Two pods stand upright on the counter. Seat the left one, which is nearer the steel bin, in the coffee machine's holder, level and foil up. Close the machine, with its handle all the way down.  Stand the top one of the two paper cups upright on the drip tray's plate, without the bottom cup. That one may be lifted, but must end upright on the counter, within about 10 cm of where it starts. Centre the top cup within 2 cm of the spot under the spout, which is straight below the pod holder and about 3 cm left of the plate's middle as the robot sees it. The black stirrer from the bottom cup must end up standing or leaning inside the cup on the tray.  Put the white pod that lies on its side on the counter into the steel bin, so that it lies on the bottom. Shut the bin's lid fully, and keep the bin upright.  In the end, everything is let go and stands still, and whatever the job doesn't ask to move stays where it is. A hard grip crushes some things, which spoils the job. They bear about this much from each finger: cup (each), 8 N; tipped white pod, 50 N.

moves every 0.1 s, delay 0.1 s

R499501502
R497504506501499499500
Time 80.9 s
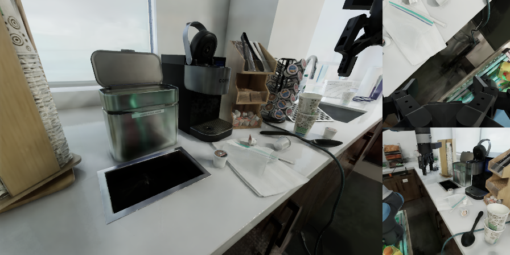C525 R588511333499600495599500488085

R493510514503498499500
R488517523505497498500
R482525531507496497500
R476532539508494497500
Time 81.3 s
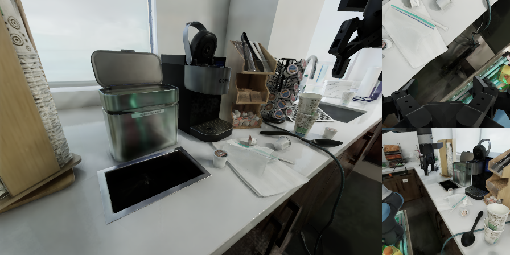C525 R586513337500600498599500490085

R469539544510493496500
R462546547512492496500
R455551548514492496500
R448556547515491497500
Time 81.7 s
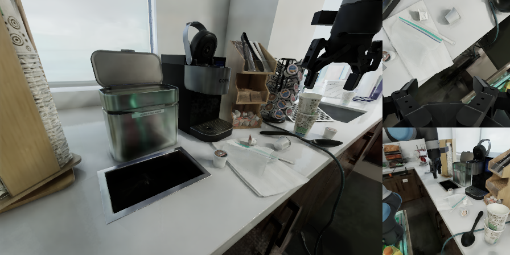C525 R578522348503600508600498496085

R442560543516491497500
R437563537517491498500
R433565530518491499500
R431565522518491500500
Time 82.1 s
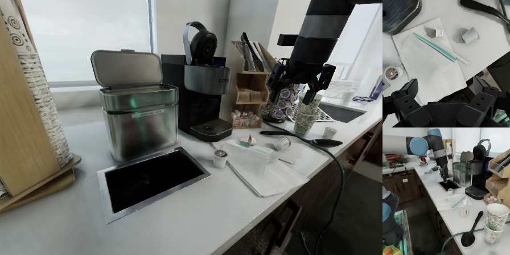C525 R564536359504598522600496503085

R431565513518491501500
R432563505518491502500
R435561497517492502500
R439557489517492503500
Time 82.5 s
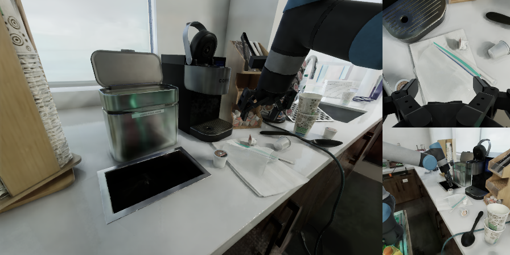C525 R547551363500593537599496510085

R444553483516493504500
R450548479514494504500
R457542476513494505500
R464537476511495504500
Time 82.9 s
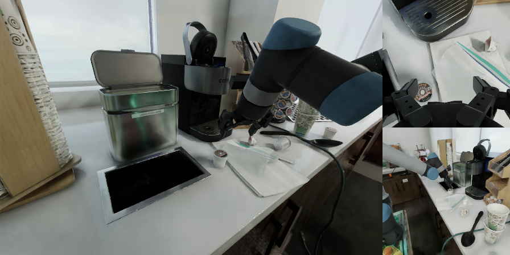C525 R533562359495587549599498515085

R471531477509496504500
R478525480507497503500
R485519484505498502500
R491513489503498501500
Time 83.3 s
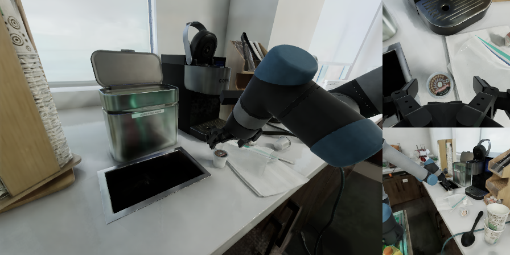C525 R526569354490583555598500518085

R496509493
R499506496
R500505497
R501504498
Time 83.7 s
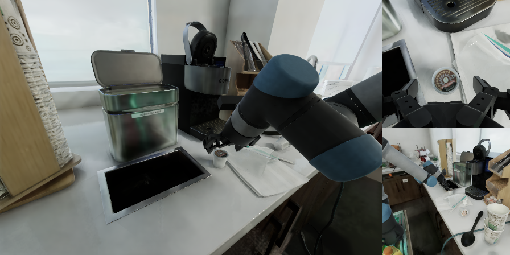C525 R525570353489582557598500519085

R501503498
R501502499
hold
hold
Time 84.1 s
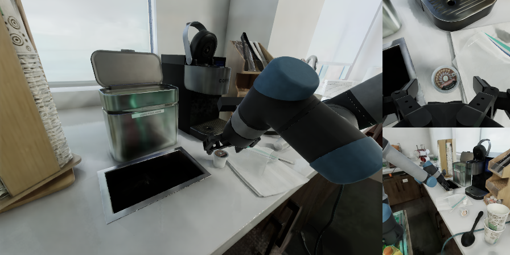C525 R525571353489582556598500519085

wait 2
R499504503
R498512509
R497516513
R497513512
R498509509
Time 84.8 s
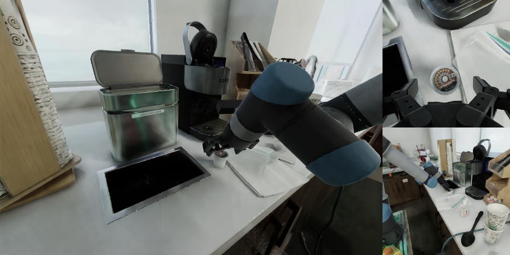C525 R525574354490582556598499519085

R498504506
R498501504
R498500503
R498499502
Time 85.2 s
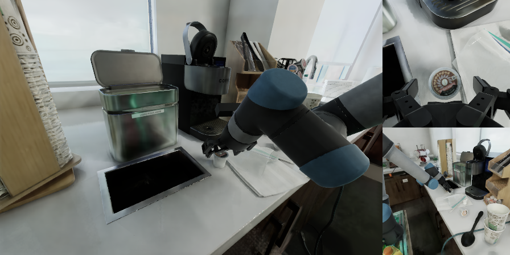C525 R525575355490582556598499519085

R499499502
hold
hold
hold
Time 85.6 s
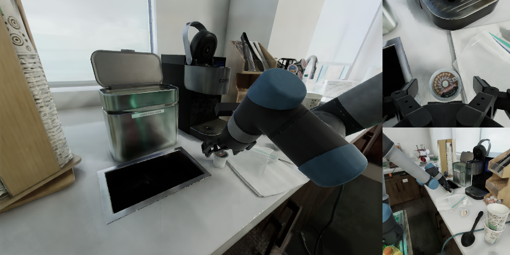C525 R525575356489582556598500519085

hold
hold
R500500499500500500460
R500500499500500500460
R500500499500500500460
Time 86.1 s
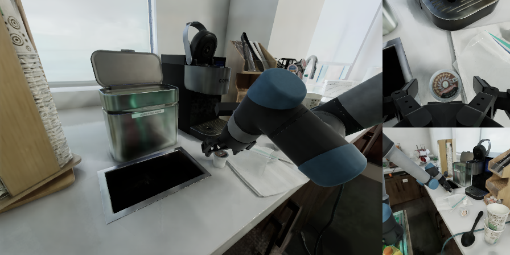C525 R525575356489582556598500519084

hold
R500500499500500500460
R500500499500500500460
R500500499500500500460
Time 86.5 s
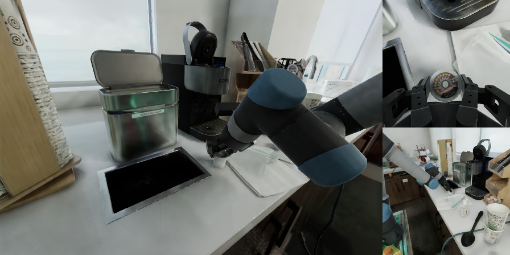C525 R525575356489582556598500519046

R500500499500500500460
R500500500500500500460
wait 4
R501488500
R501476500
R502455504500498500490
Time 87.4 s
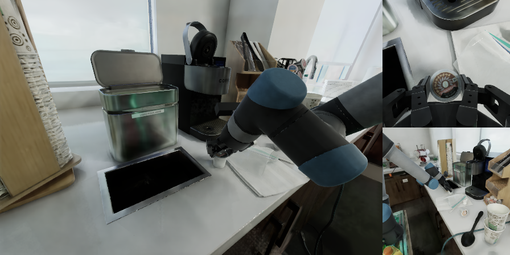C525 R525574356489582556598500519045

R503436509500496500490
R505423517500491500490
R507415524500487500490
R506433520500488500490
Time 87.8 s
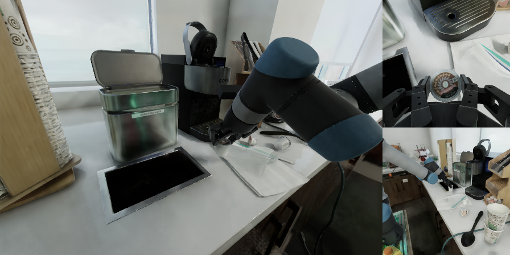C525 R525559358487582555597500524045

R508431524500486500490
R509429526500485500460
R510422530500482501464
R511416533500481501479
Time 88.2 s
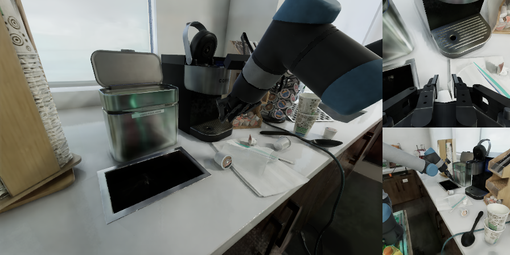C525 R527543364480582553594500535008

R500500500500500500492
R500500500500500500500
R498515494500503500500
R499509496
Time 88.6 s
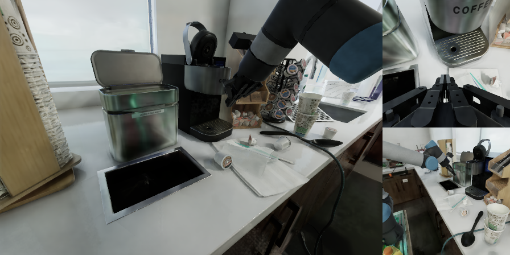C525 R528537366478582552592500540001

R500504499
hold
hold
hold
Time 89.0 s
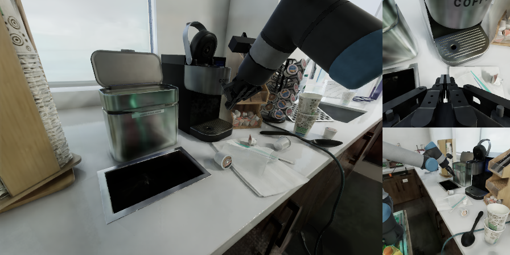C525 R528538366478582552592500539001

hold
R499500500500500500540
R500500500500500500540
R500500500500500500540
R500499500500500500540
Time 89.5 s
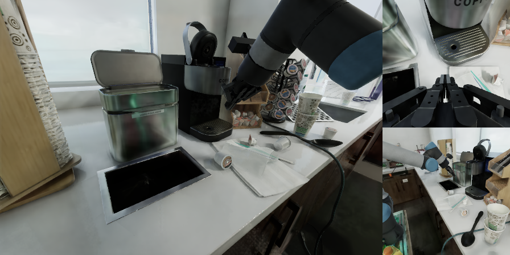C525 R528538366478582552592500539016

R500499500500500500540
R500499500500500500540
R500492500500502501540
R499484500499504502540
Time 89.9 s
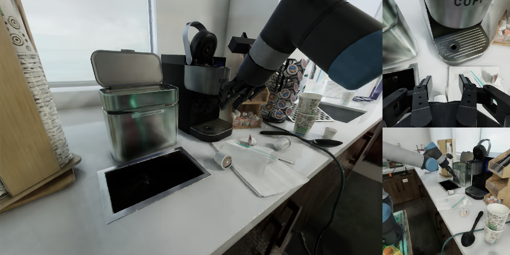C525 R528538366478582552592500539055

R499484499498510507530
R499485499497515511516
R499488498496520515500
R499491498496523517500
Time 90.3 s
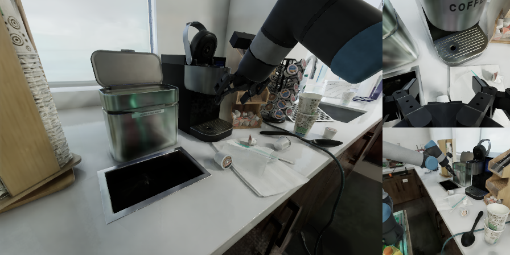C525 R528535366478582552595506531085

R498492498495525519500
R498494497495525519500
R498495497495526520500
R498495496495526520500
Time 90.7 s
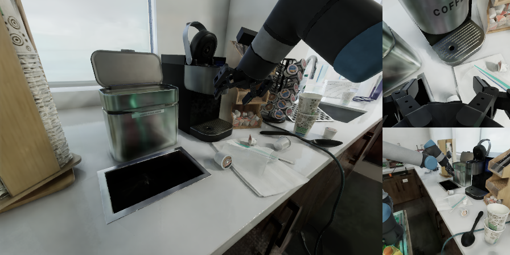C525 R528534365476581554597522510085

R499495496495526520500
R499495496495526520500
R499495497494526520500
R499495497494526520500
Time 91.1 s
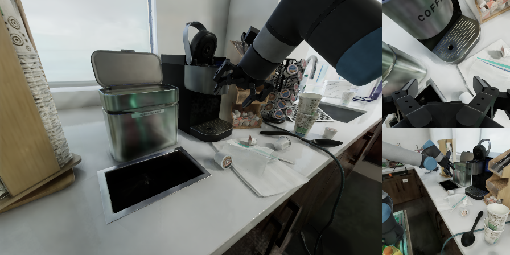C525 R527533365475579556592538488085

R499496497494526520500
R499496497495526520500
R499496497495526520500
R499495497495527520500
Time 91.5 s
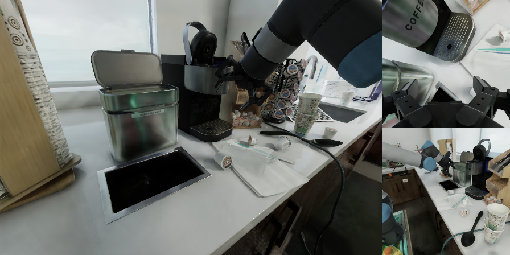C525 R527532364474578557579551467085

R499495497495527520500
R499495497495527520500
R499495497495526519500
R500496497494526519500
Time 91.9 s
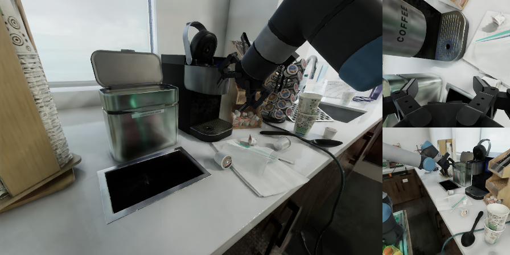C525 R526531364474576560561561448085

R500496497494526519500
R500496497494526520500
R499496497495526520500
R499496497495526520500
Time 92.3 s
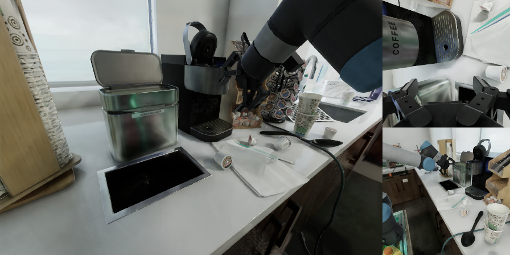C525 R526531363475575561538565434085

R499496496495526520500
R499496497495527520500
R499497497494526519500
R499497497494526519500
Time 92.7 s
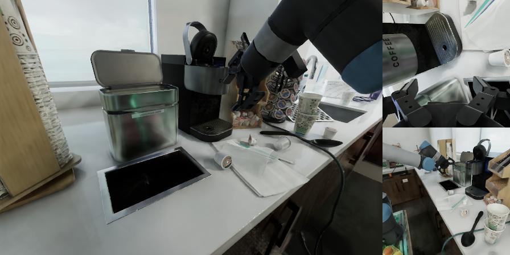C525 R526530362477574563511567426085

R499497497495523517500
R499497498496520515500
R499498499497514510500
R500498499498509506500
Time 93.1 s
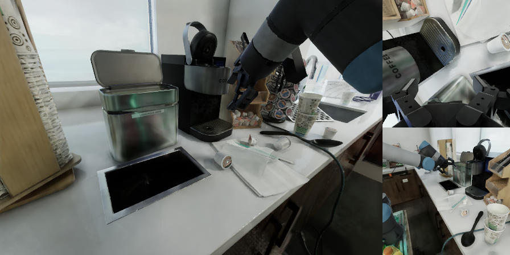C525 R526529362478574564488563424085

R500499500499505503500
hold
hold
R499502499500501501500
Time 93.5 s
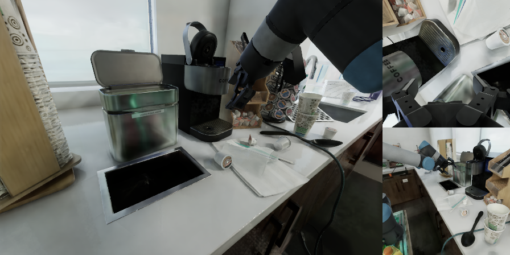C525 R526529362479574564483562424085

R499508496500503503500
R499518492499507507500
R500529486498511511500
R501541480497516515500
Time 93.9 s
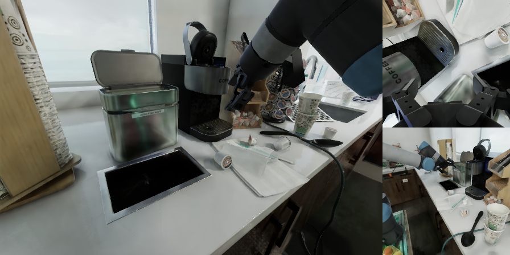C525 R526532361479573565478561424085

R503550474496519518500
R506556468496522521500
R509560463495524523500
R513561460495526524500
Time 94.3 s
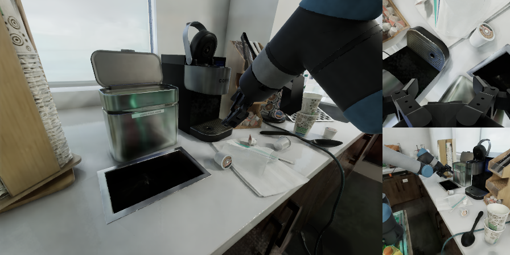C525 R526543354478572566457554428085

R516559458495526525500
R519555458495525524500
R520549459495523523500
R520541463496520521500
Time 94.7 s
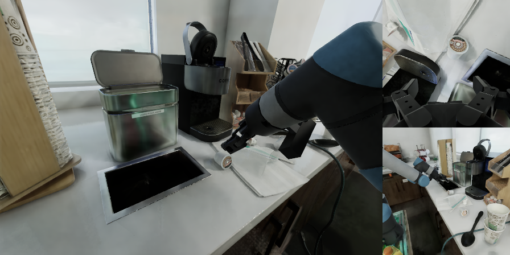C525 R530557345478570568432539438085

R518533468497517517500
R515524476498513513500
R510515484498508508500
R507509491499505505500
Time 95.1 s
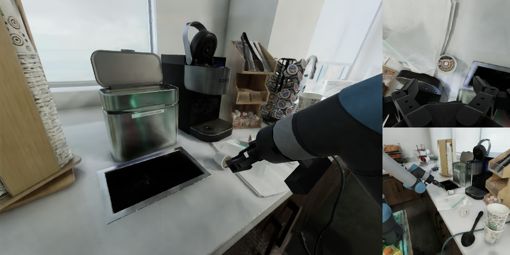C525 R534565338478569569420527447085

R504505495499502502500
R502503497
R501502498
hold
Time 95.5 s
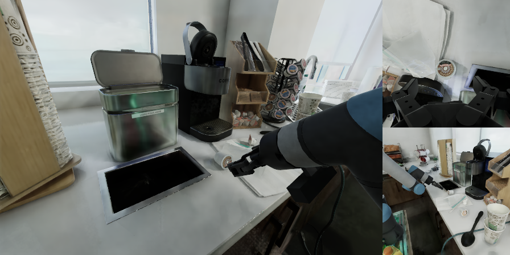C525 R534566336478569569418525449085

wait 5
R496507510
R488526531500499500500
R482546550500498500500
R482552555501497501500
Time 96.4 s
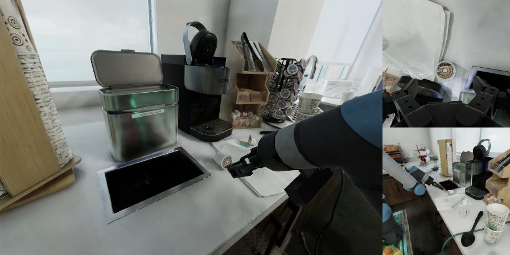C525 R533570340478569569419526448085

R487542545
R492528531
R496515518
R498507510
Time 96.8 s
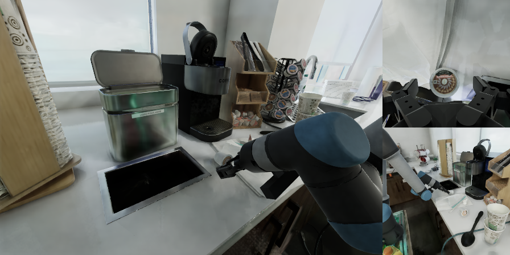C525 R530579350476569569420526446085

R499503505
R499501503
R499500502
hold
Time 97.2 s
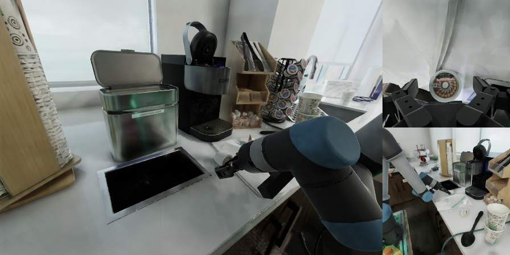C525 R530580351476569569420525446085

hold
hold
hold
hold
R500499499499500499460
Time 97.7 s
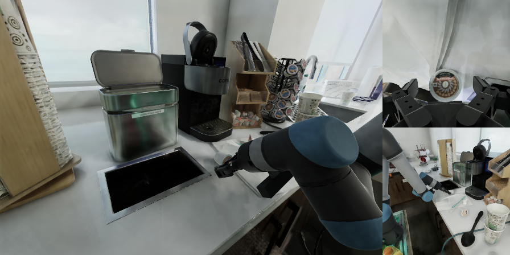C525 R530580351476568569420525446085

R500499499499500499460
R500499499500500500460
R500499500500500500460
R500499500500500500460
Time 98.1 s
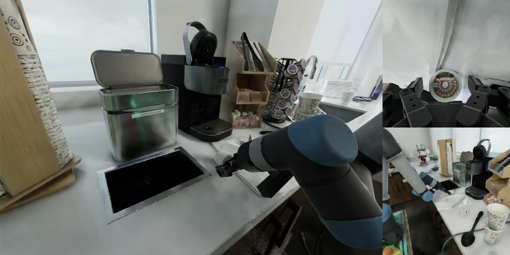C525 R530580351476569568420525446057

R500499500500500500460
R500500500500500500460
R500500500500500500460
R500500500500500500460
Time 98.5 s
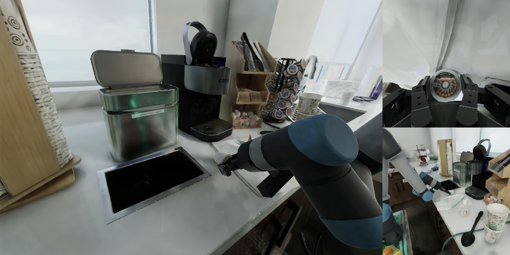C525 R530580351476569568420525446046

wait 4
R500488500
R500475500
R500455501499504503490
R500439503497508506490
R500441504494513511490
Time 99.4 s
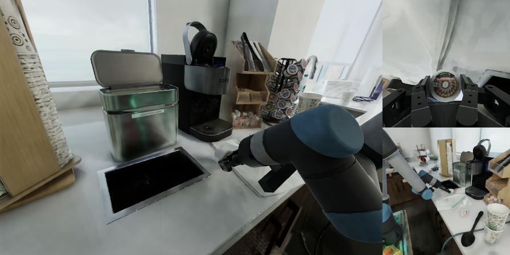C525 R530573351476569568419524447046

R500448506492518515490
R501457507490521518490
R501465508489523519490
R501469508489525520490
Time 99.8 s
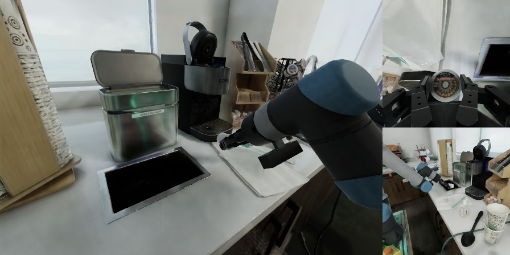C525 R530561353478571567409510459046

R500472508489525520490
R500473508489525521490
R500473508489525521490
R500474508489525521490
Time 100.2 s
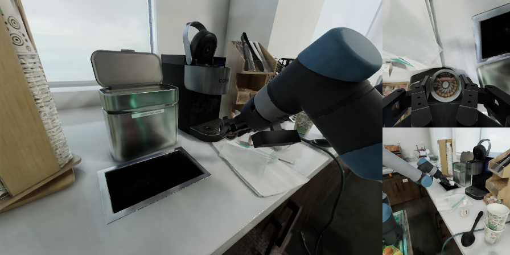C525 R530554354479573565403491479046

R500474509488525521490
R500474509488525521490
R500473509488525521490
R500473509488525521490
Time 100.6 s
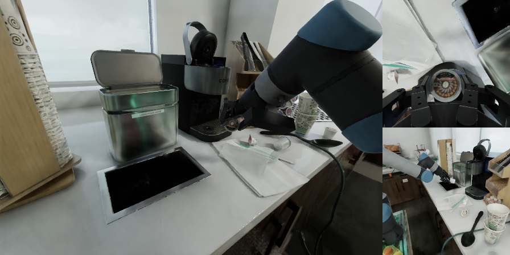C525 R530548356479576562404473501046

R500473508488525521490
R500473508488525521490
R500474508488526521490
R500474509489526520490
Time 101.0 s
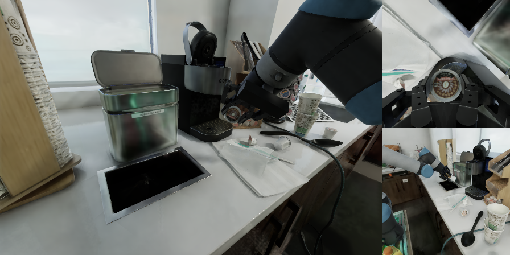C525 R529541358479578559413458524046

R500474509489526520490
R500473509489525520490
R499473509488525521490
R499473508488525521490
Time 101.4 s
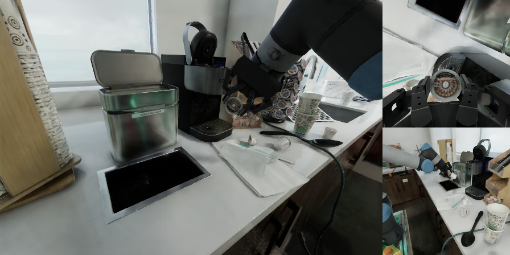C525 R529535360478579556428447546046

R499473508488525521490
R500473508488525521490
R500473509489525521490
R500473509489525521490
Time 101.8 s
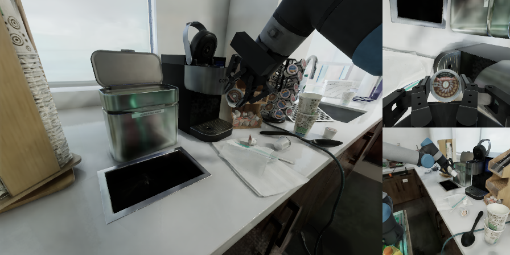C525 R529529362475581553450442564046

R500473509489525521490
R500473509488525521490
R500474509488525521490
R499474509488525521490
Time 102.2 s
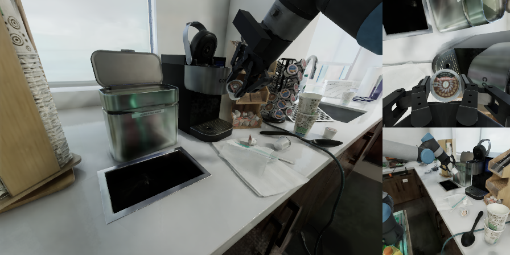C525 R529522364472581552475442577046

R499474508488525520490
R499477507490522518490
R500479506491519516490
R500485505494514511490
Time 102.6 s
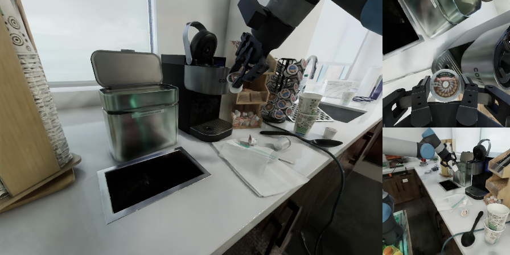C525 R529516366469581550500447585046

R500491503496509507490
R500495502498505504490
R500498501499502502490
R500499501
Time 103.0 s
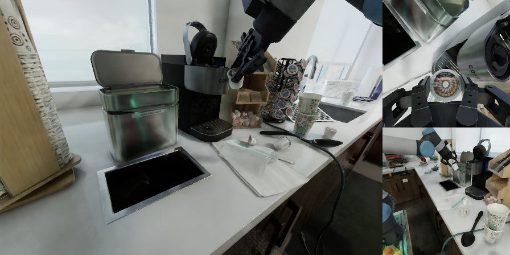C525 R529514367468580550509450586046

hold
hold
hold
R501498502499502501490
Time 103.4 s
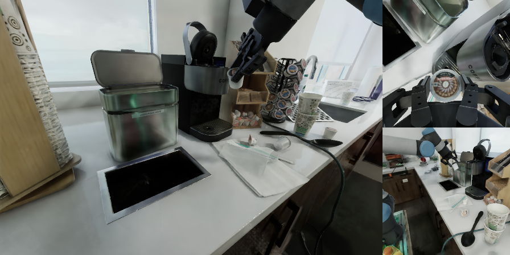C525 R529514367467580550510451586046

R501496505497506504490
R502492509494512508490
R503487514490519513490
R505483519486525517490
R506479523483531521490
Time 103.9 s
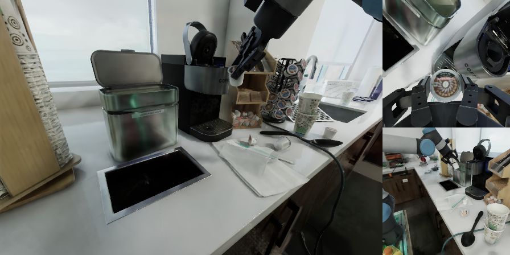C525 R529511369467580549523457587045

R508476526480534523490
R509475527479536524490
R509475526479536523490
R509477524481533521490
